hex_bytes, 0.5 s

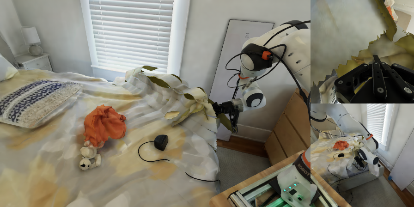R 338 614 834, -95 31 3, -30 -91 -28, 0. Camera 712, 2 56 83, 100 -4 0

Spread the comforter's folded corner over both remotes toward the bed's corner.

7BB809958800800800FFF
